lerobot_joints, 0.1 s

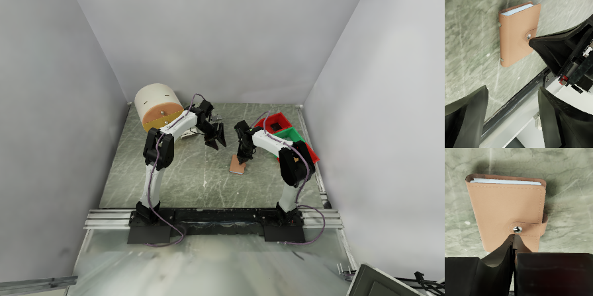R joints 29 106 72 -47 0 41, 286 -122 47, 14 8 -99, -21 -97 -11, 0. L joints -28 129 109 -57 40 -25, 342 -14 114, -13 -67 -73, -8 -72 68, 49. Camera -188 9 956, 52 -3 -85, -1 -100 3
{"right_j1.pos": 29.0, "right_j2.pos": 105.6, "right_j3.pos": 71.5, "right_j4.pos": -47.4, "right_j5.pos": 0.3, "right_j6.pos": 40.7, "right_grip.pos": 0, "left_j1.pos": -28.3, "left_j2.pos": 128.6, "left_j3.pos": 109.4, "left_j4.pos": -57.1, "left_j5.pos": 39.8, "left_j6.pos": -24.9, "left_grip.pos": 57}

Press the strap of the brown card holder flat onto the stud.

{"right_j1.pos": 29.0, "right_j2.pos": 105.6, "right_j3.pos": 71.5, "right_j4.pos": -47.4, "right_j5.pos": 0.3, "right_j6.pos": 40.7, "right_grip.pos": 0, "left_j1.pos": -28.4, "left_j2.pos": 129.1, "left_j3.pos": 109.3, "left_j4.pos": -57.0, "left_j5.pos": 39.6, "left_j6.pos": -25.0, "left_grip.pos": 57}
